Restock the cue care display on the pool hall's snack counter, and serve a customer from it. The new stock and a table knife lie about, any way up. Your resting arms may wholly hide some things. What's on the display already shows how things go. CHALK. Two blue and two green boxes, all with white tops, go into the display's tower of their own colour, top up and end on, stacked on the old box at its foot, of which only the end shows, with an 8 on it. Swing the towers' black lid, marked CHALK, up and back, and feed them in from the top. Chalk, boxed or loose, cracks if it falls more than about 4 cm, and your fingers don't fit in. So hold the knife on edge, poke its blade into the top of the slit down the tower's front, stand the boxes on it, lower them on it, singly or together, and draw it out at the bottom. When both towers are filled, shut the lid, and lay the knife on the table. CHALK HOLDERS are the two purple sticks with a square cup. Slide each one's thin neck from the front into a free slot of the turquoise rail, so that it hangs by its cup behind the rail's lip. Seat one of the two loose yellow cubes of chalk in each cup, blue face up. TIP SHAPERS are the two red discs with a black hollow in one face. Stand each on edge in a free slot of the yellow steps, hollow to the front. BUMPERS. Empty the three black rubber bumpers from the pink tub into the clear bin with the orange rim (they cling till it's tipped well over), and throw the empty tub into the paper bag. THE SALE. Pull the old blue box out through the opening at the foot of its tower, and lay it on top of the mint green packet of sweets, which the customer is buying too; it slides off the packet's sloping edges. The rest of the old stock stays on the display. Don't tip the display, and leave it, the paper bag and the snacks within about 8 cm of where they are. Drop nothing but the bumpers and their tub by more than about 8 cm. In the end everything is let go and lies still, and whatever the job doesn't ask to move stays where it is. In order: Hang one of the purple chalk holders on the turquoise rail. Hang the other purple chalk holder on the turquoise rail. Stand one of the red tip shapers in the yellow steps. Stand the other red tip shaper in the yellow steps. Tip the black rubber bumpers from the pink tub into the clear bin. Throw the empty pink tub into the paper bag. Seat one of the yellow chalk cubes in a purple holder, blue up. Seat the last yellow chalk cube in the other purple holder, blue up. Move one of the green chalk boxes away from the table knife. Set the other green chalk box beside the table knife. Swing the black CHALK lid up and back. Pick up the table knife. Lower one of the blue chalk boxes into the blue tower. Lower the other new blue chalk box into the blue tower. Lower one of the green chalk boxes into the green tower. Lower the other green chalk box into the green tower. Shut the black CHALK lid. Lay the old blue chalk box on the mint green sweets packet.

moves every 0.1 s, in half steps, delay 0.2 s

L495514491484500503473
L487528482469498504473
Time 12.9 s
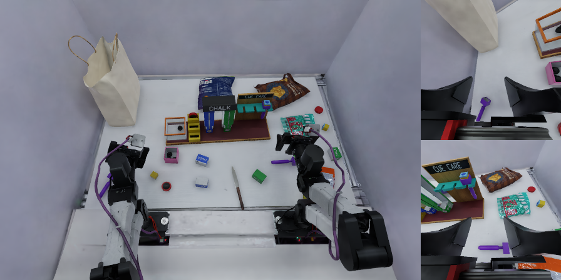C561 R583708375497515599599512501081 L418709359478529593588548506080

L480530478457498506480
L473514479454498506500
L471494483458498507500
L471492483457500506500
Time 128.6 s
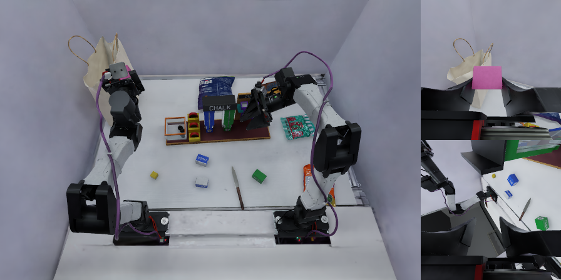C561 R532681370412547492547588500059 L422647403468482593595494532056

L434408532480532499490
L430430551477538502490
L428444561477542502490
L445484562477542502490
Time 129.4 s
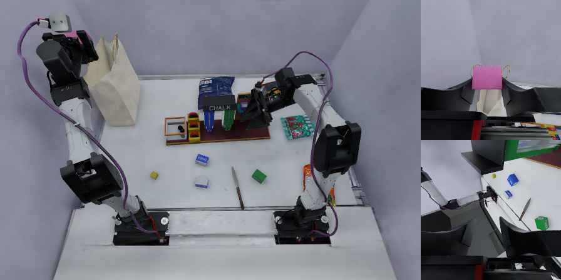C561 R532681370412547492547588500059 L396631419489496599599500511056

L497516524495520507490
L501508513498514504490
L501498501501510504490
L502496496503508503490
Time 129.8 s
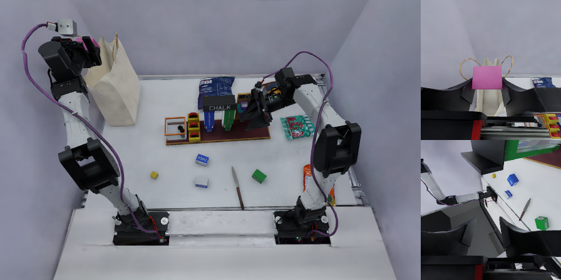C561 R532681370412547492547588500059 L395642426499505600600500501056

L500500497501506501490
L499506499499506501490
L496510498
L496514498
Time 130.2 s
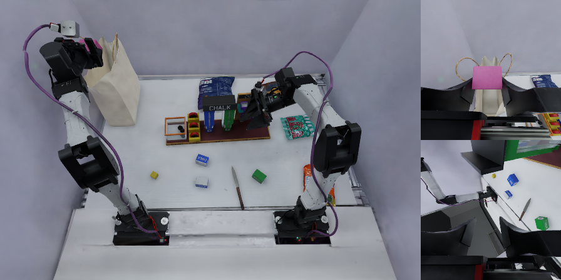C561 R532681370412547492547588500059 L396643426501506600600500499056

L497516500497504500490
L497514500
L497506500
hold
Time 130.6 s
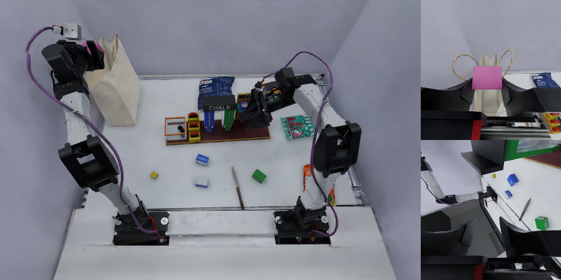C561 R532681370412547492547588500059 L396647427502508600600500498056

L497498497
L497490497
L497488497
L497488497
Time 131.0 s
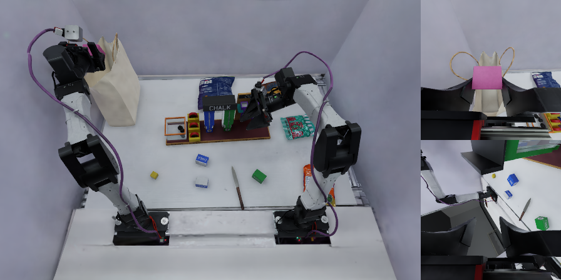C561 R532681370412547492547588500059 L396648427502509600600500498056

L497488497
L497490497
L496492498
L496494498
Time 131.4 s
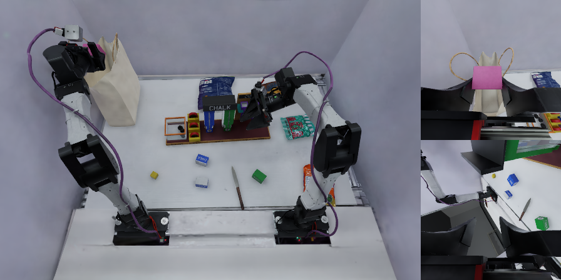C561 R532681370412547492547588500059 L396648427503508600600500497056

L497496497
hold
hold
hold
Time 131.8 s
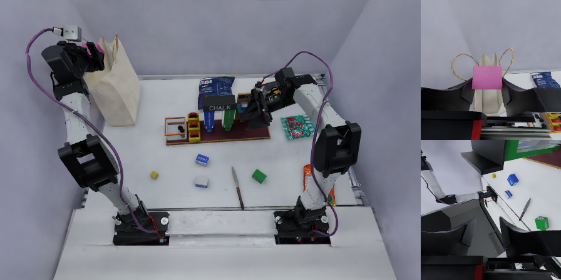C561 R532681370412547492547588500059 L396647427504507600600500496056

L501474477499500499490
L502450458
L506452428493496498490
L510450403492496500490
L518446403493496501490
L520476402489496499490
L517520407479494495490
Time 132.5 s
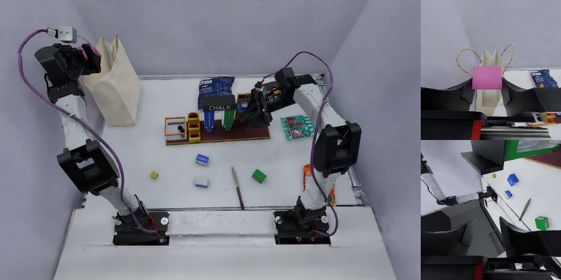C561 R532681370412547492547588500059 L395642417501510600600500499056

L512556411471492491490
L508566410468490491490
L507560405469488493490
L505550412472486496490
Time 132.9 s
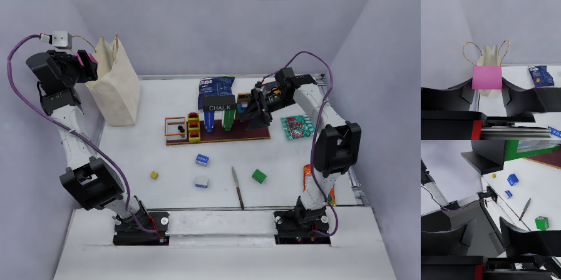C561 R532681370412547492547588500059 L396645405498518598600498502056

L504546408472484496490
L504550408469482495490
L503554407468482497490
L506560404463482498490
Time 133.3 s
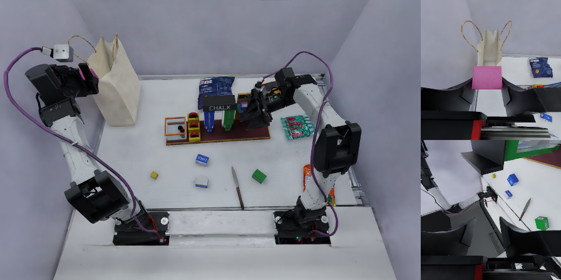C561 R532681370412547492547588500059 L397650393494528596600497507056

L507564403462482499490
L508566404460482498490
L511570402458484498490
L513572400455484500490
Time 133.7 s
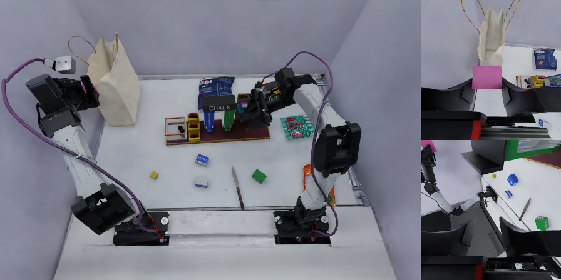C561 R532681370412547492547588500059 L398656381488541591599499514056

L514568410457488500490
L517574410453490502490
L521576409449492503490
L519566425457494503490
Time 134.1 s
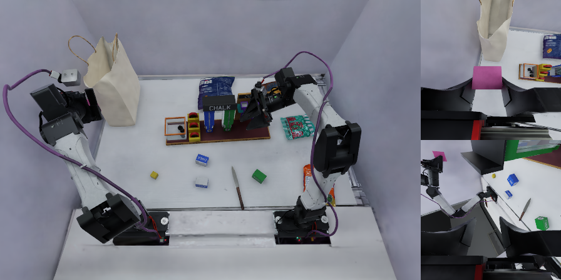C561 R532681370412547492547588500059 L399662372483553583598501519056

L523568423454496503490
L527570425452500506490
L530576425446506505490
L531582427442508507490
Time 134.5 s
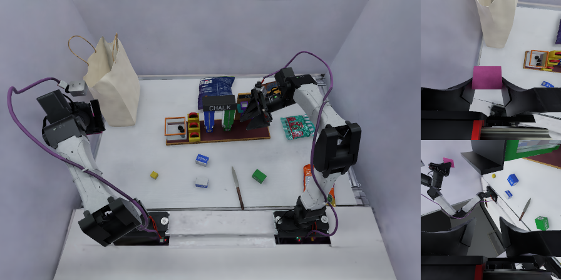C561 R532681370412547492547588500059 L401671363480568571598507520056

L530584431440512508490
L528586438439514509490
L526588445439516509490
L523586448440518511490
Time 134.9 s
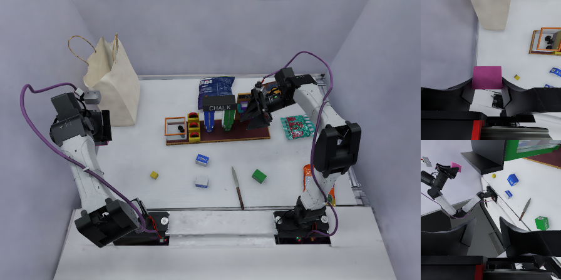C561 R532681370412547492547588500059 L405680356482581556598514511056

L523582453440520511490
L520578456441520512490
L519576461443522514490
L519576464441524515490
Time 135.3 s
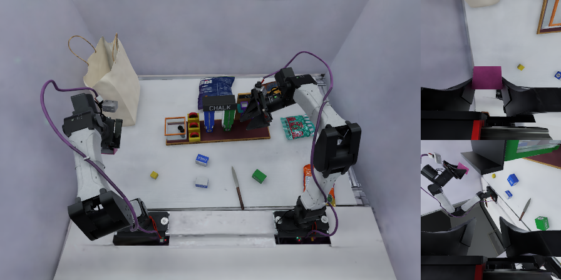C561 R532681370412547492547588500059 L409692354484591538598518497056

L517574468441526515490
L516572473441526515490
L513570478441526515490
L511566482441526515490
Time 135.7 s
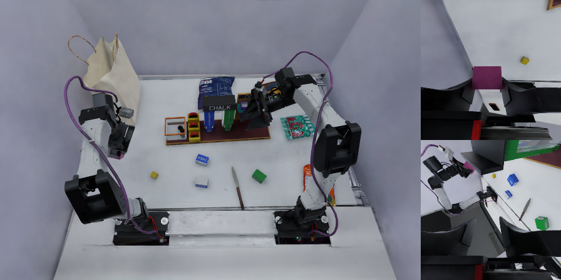C561 R532681370412547492547588500059 L413703355484597519596520480056

L507558493441528515490
L504550504441528515490
L503544519444526512490
L504542526444524509490
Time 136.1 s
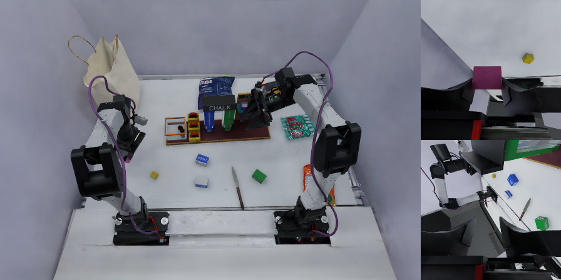C561 R532681370412547492547588500059 L416715357483598499592516465056

L502522509457516509490
L500522506460512506490
L498514507464510505490
L497506508467508505490
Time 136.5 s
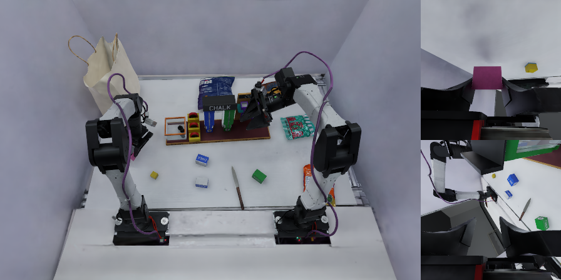C561 R532681370412547492547588500059 L417727365481596481588509454056

L494512505471506504490
L495506494474504504490
L493502495477504504490
L495496491480504504490
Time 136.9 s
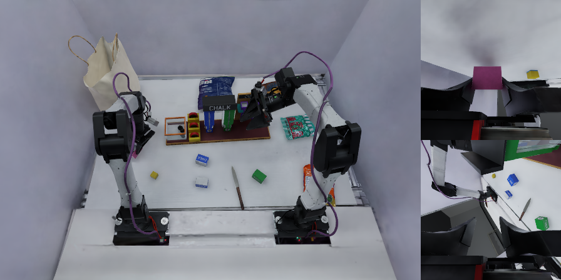C561 R532681370412547492547588500059 L416732372481595476588506453056

L498498480479504503490
L500498473480504502490
L502498472483504502490
L502502472483502502490
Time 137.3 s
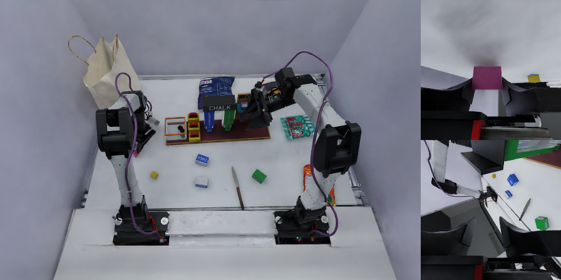C561 R532681370412547492547588500059 L416735374481595475588505452056

L503504470484502501490
L505508466482502500490
L505510461480502499490
L504506459479502500490
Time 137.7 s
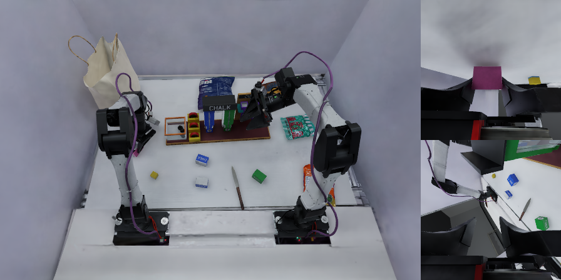C561 R532681370412547492547588500059 L416736375481595477588505452057

L504504459479502500490
L504504459479502500490
L505504458479502500490
L505504458479502500490
L505504461480502502490
L503502470483500502490
L502502482490500501490
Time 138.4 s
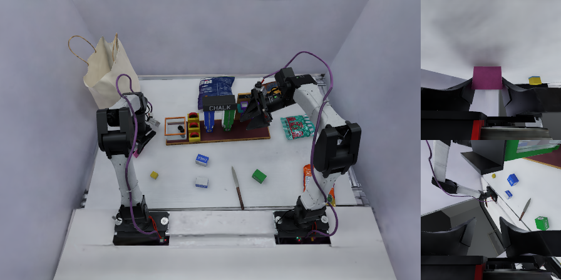C561 R532681370412547492547588500059 L416737372481594473587503451057

L500500492
L501498501
hold
hold
